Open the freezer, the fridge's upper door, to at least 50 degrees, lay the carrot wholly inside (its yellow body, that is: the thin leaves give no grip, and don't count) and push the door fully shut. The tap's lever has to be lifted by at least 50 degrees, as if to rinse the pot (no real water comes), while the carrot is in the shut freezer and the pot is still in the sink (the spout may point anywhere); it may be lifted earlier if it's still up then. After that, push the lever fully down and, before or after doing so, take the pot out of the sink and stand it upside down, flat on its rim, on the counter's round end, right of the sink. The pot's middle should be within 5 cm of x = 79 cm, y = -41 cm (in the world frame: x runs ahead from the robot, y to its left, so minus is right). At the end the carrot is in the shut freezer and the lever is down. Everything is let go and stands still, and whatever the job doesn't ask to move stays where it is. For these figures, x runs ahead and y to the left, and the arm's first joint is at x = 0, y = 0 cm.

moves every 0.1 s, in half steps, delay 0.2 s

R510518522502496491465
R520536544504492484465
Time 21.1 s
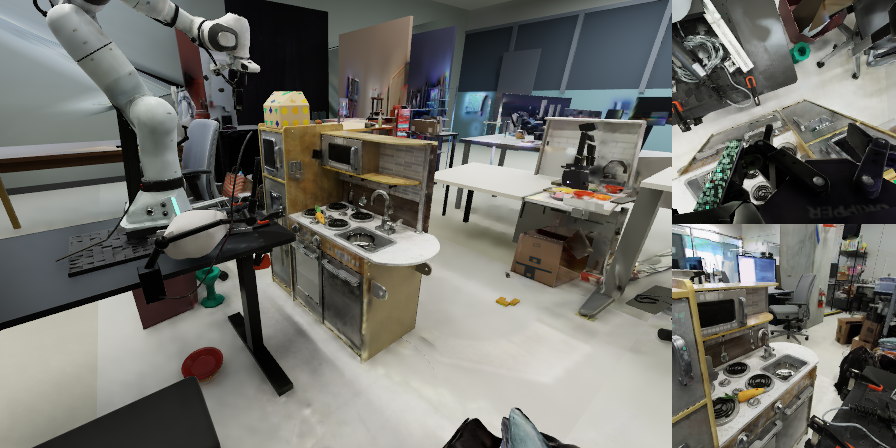C523 R397520597483598514466481592088e336437492

R527552561505490478467
R531564568504486474478
R533566572503486472488
R536564573503486472500
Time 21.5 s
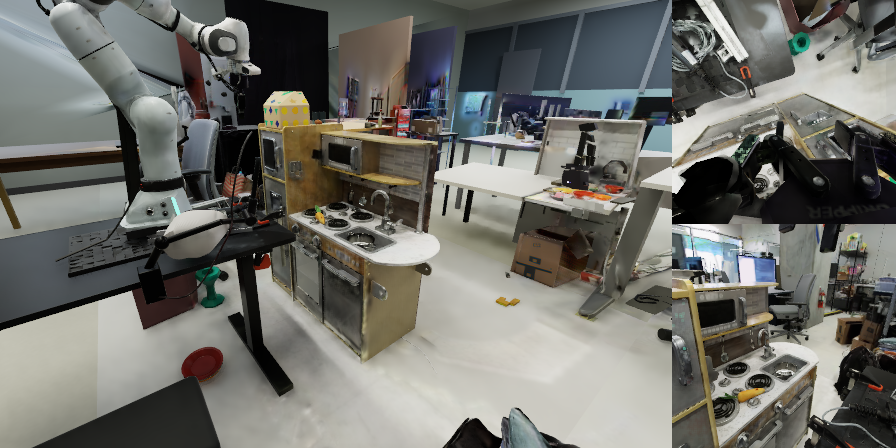C523 R399524603489598516462481591059e338437495

R536562573503486472500
R538560575503488470500
R538560573503490472500
R540560574505490472500
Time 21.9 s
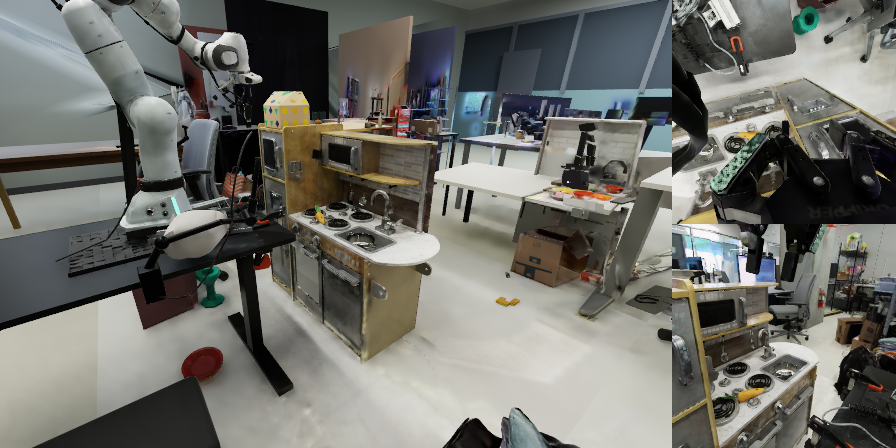C523 R403534613501598518453485587052e344435503

R541560576505490472500
R541558576505490474500
R540558580505490474500
R541556584506490476500
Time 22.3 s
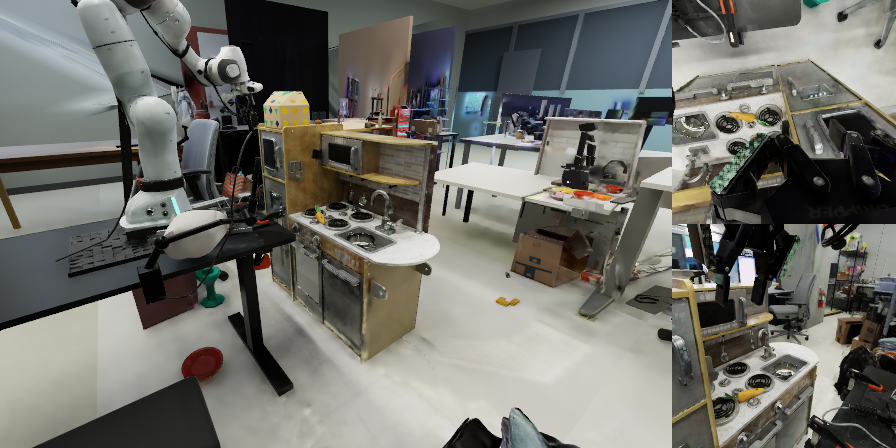C523 R407543623514597520446491584052e350434511

R541554586508490475500
R544556588507492480500
R546558587508492483500
R541548578508494490500
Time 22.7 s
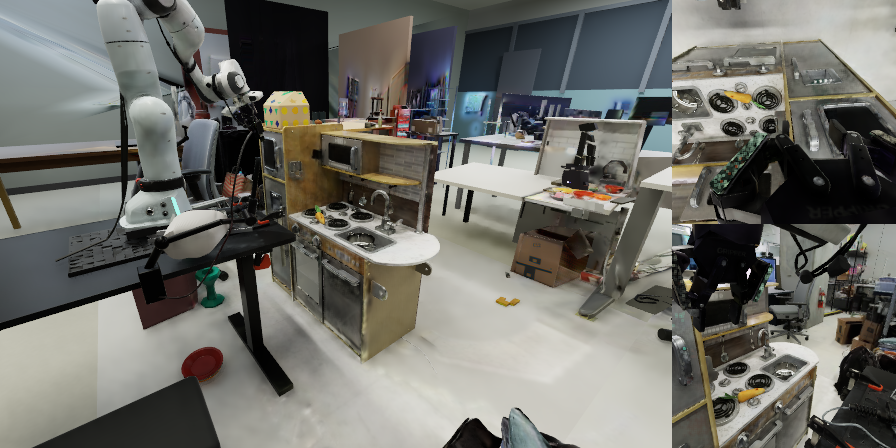C523 R412552632528594522440499580052e360435521

R544546571507496496500
R545540562506500498500
R546534556
R535524545
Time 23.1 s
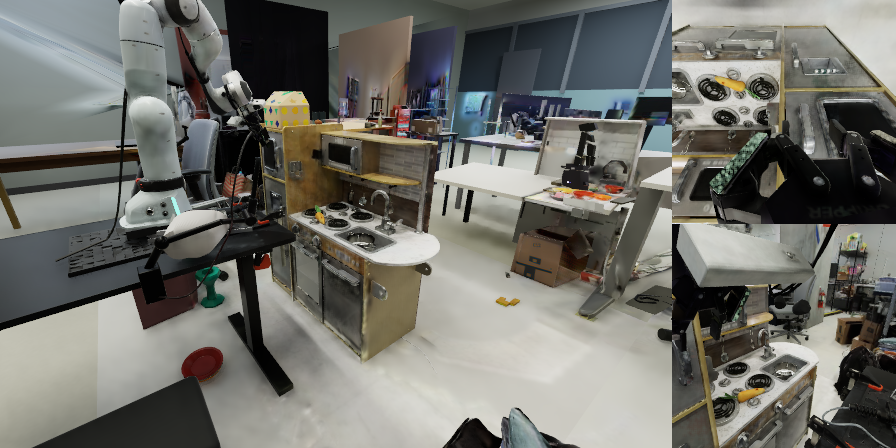C523 R416560640533591525437501578052e373439529

R529520540
R526516535
R525512531
R524512529
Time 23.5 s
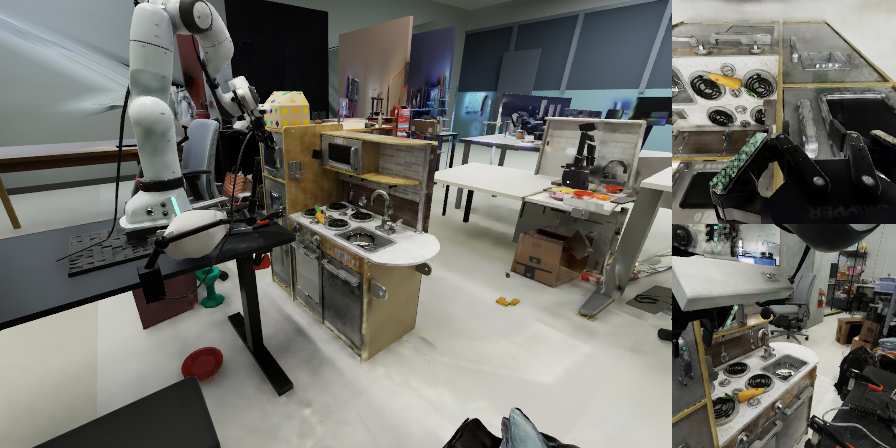C523 R421565645532591525437500578052e380442534

R524510527
R523510525
R523510525
R523508523
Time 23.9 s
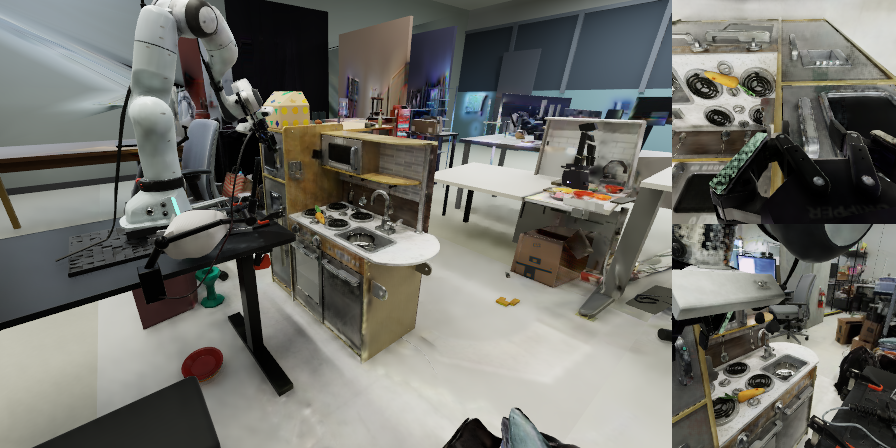C523 R423567647532591525437500578052e383444536

R518504520
R515500517
R512498515
R512496513
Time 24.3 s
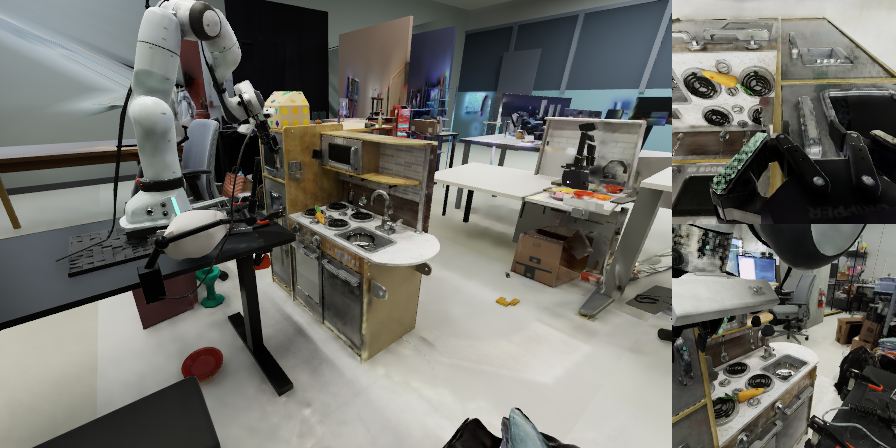C523 R424569648532591525437500578052e385446537

R512494513
R509496510
R506498507
R503500503
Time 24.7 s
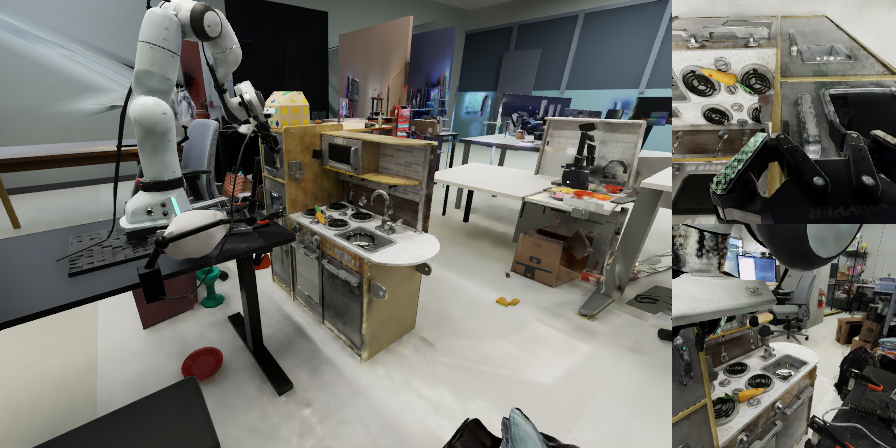C523 R425569649532591526438500578052e385446538

hold
hold
hold
hold
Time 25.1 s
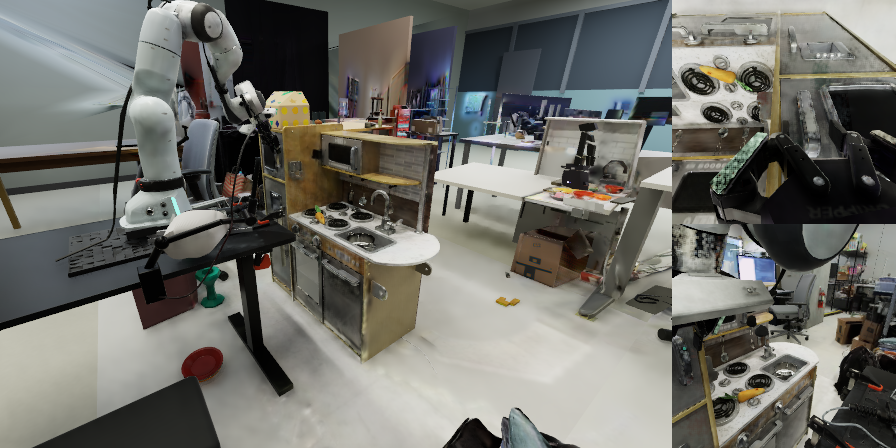C523 R426568650533591526438500578052e385447539

R499500498500500500460
R499500498500500500460
R499500498500500500460
R499500498500500500461
R499500498500500500472
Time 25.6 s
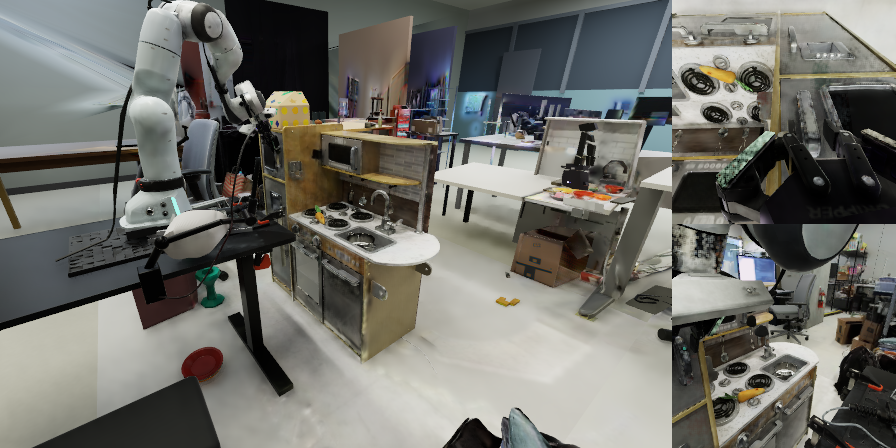C523 R426568650533591526438500578034e385447539

R501500496500500500480
R501500496500500500480
R501500496500500500480
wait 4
R475500482500514500490
R448500468500530500490
R448500468498530501490
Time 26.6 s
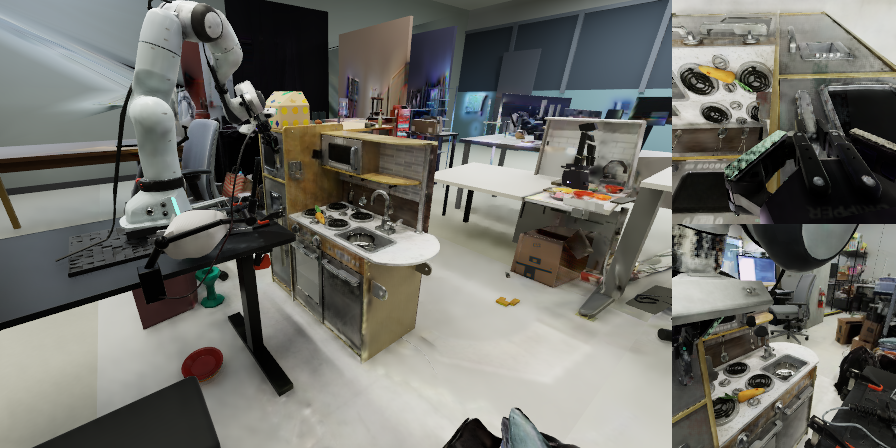C523 R425568650533591527438500578020e385446539

R430500463498538501490
R420500463498544501490
R408500464498550501490
R398500467498554501490
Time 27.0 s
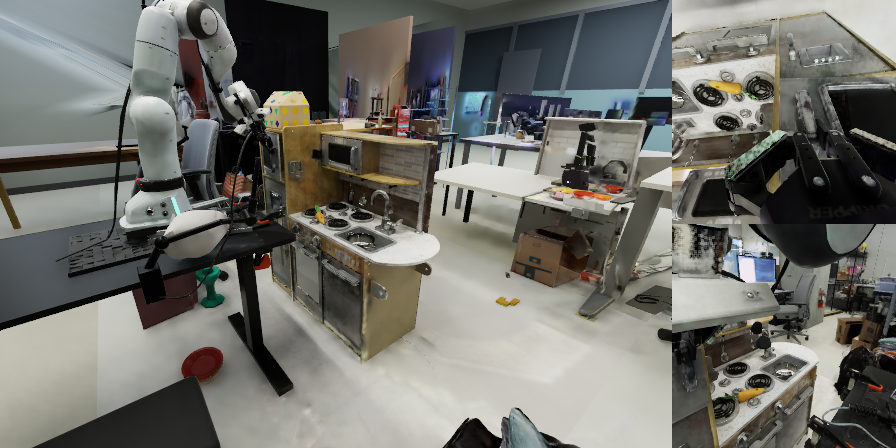C523 R419568647536591522449499586020e381445538

R391500473499556502490
R389500478499556502490
R389500486499556504490
R389500494499556504490
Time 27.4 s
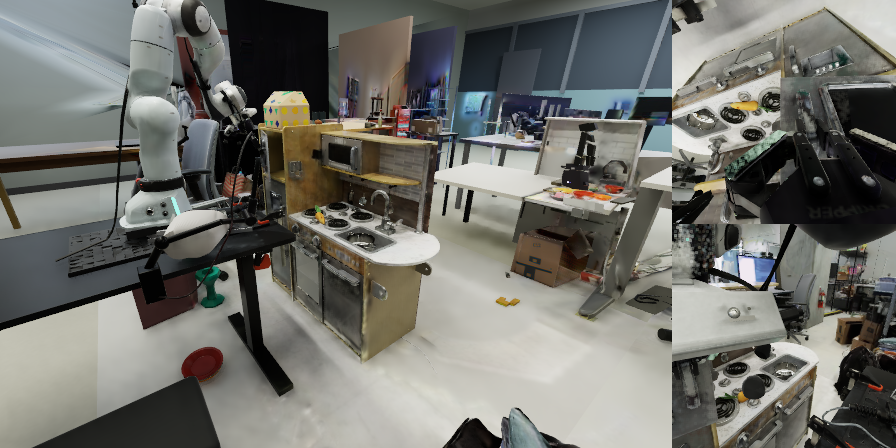C523 R407568643542590512473500596020e374443539

R393500501497556505490
R394500507497558503490
R394500515495558505490
R394500522495558505490
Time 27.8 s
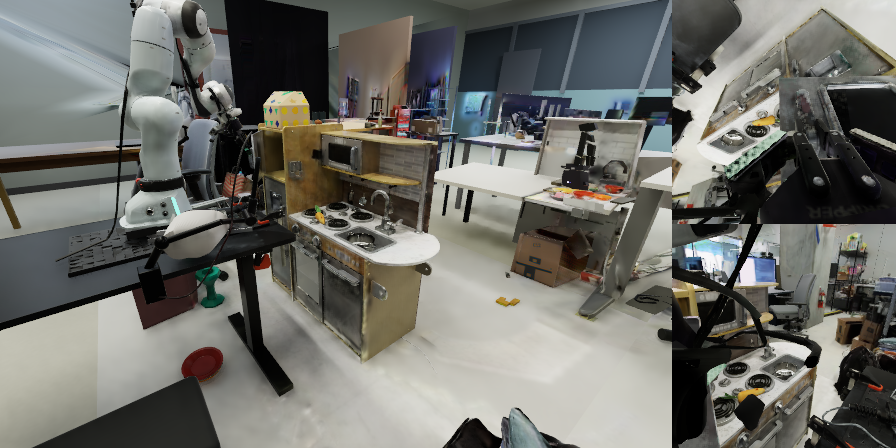C523 R393568643544590502499498600020e370444542

R394500530495560505490
R396500536497560505490
R401500541497558505490
R412500542498552507490
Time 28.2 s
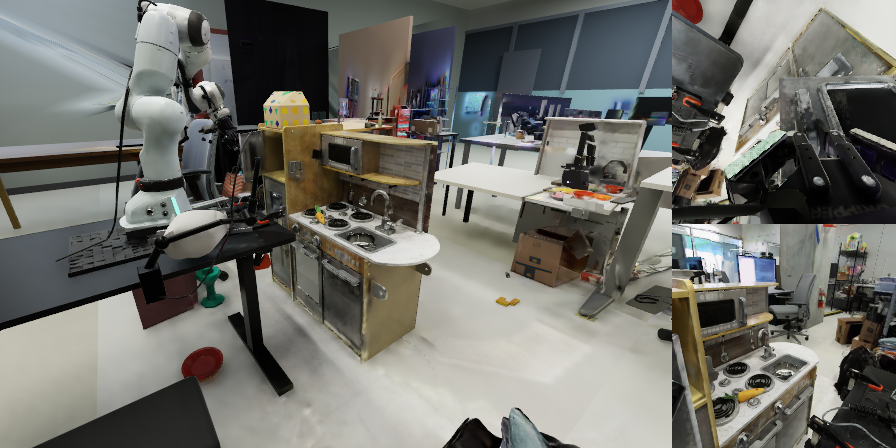C523 R380568646543590491525498597020e369448549

R423500539496546507490
R443500527496534507490
R451500525496530507490
R457500524496526507490
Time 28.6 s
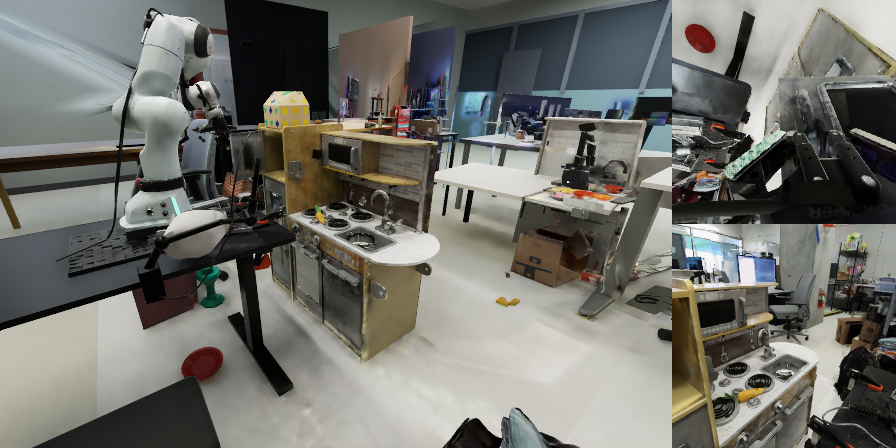C523 R371568650541590483543497590021e368453557

R461500523496524507490
R462500522496522507490
R466500519498522507490
R468500519498520507490
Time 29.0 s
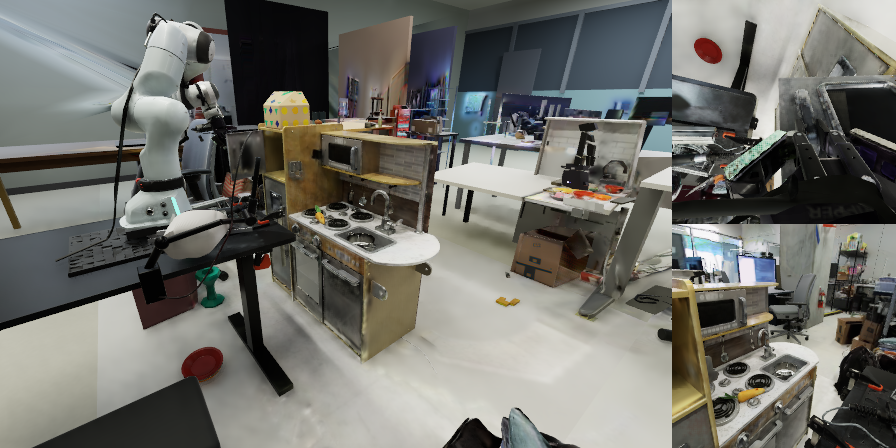C523 R366568653539590479552497585021e367457561

R468500519498520507490
R470500518498520507490e478524526
R473500513498516507490e481520522
R478500510498512507490
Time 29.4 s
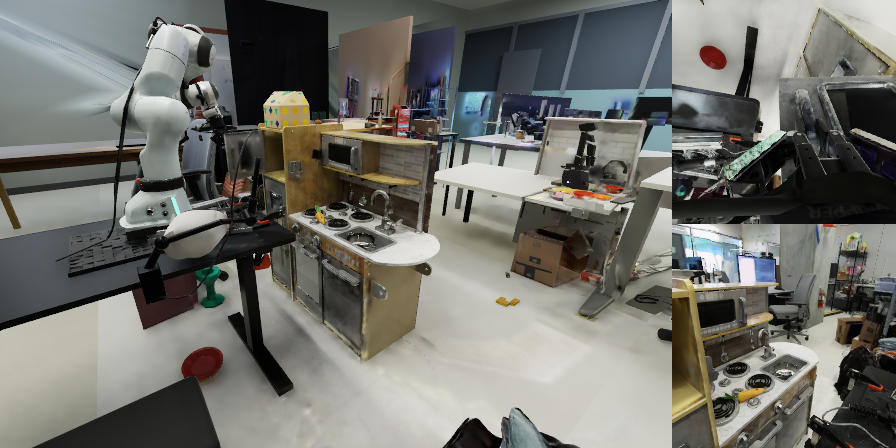C523 R363568656537590477558497581021e366460564

R481500507495510505490
R483500505495508505490
R485500504495508505490
R486500502497506505490
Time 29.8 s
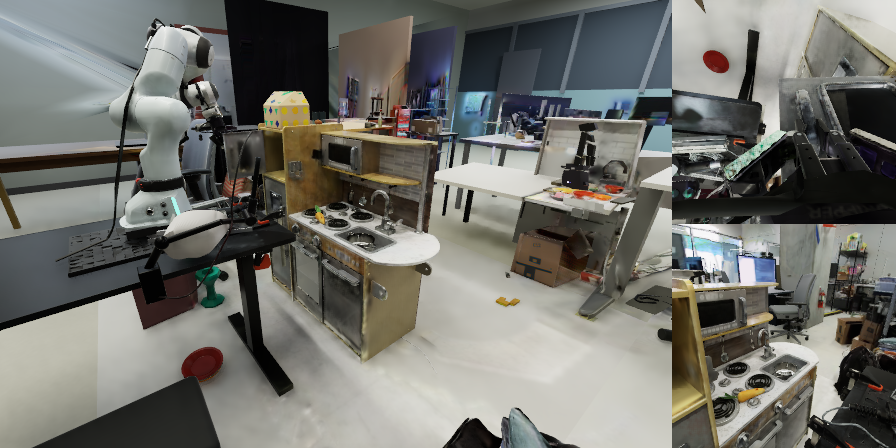C523 R362568657536590476561497579021e364461566

R486500502497506505490
R489500499497504505490
R491500498
R493500496
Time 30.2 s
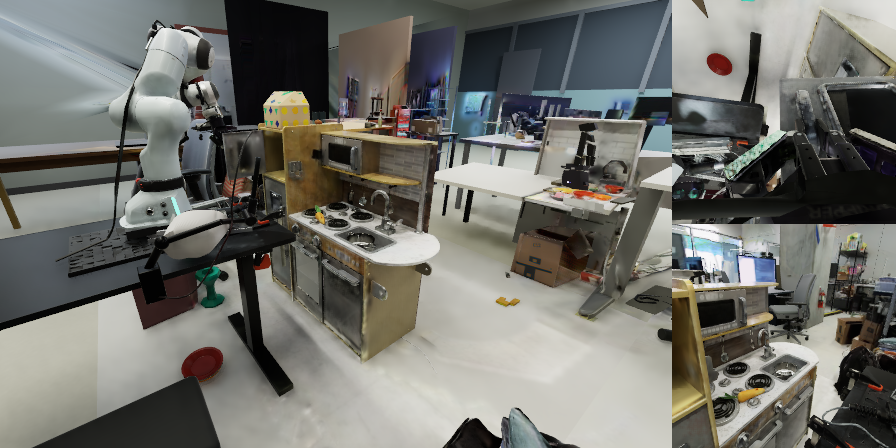C523 R361568658534590474563499578020e364462566

R495500495
R494500493
R494500493
R496500493
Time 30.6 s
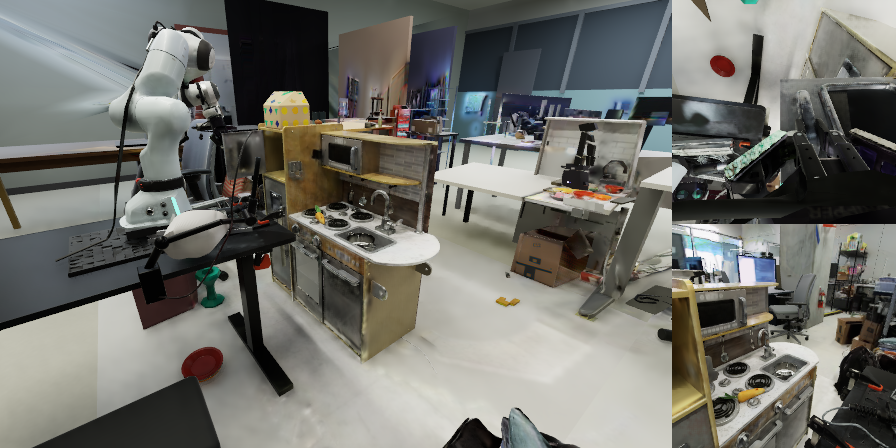C523 R361568658533591473564499577020e364463567

R496500493
R496500493
R496500493
R496500493
R496500493498498501540
R496500493498498501540
R496500493498498501540
R502500501502496499530
R508498508504498499521
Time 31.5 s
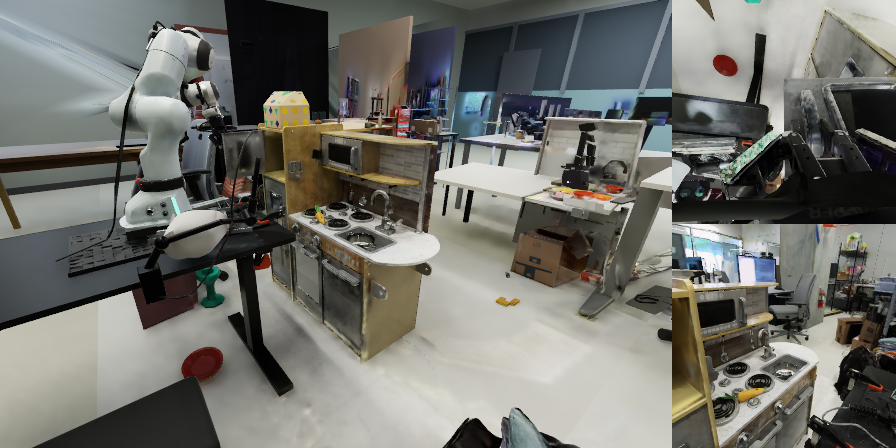C523 R360569657532590472564501577035e363463567

R513498509504498499511
R513498509
R513498509
R511498510
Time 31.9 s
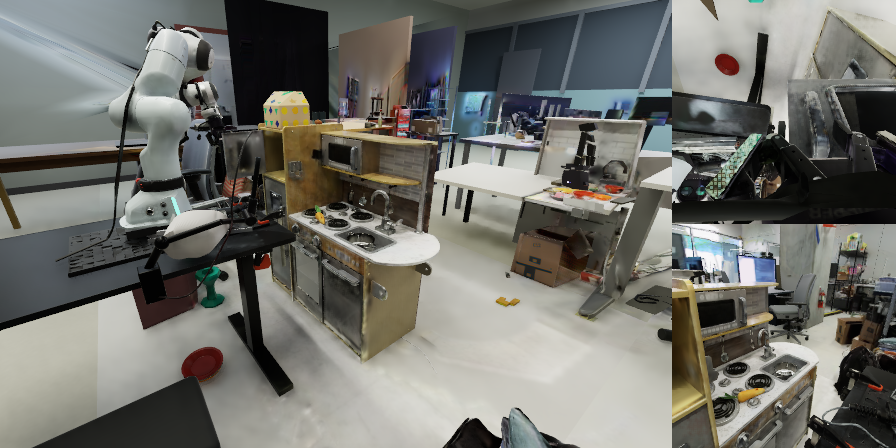C523 R359569656532590471564502577061e363463567

R506498509
R504500507
hold
hold
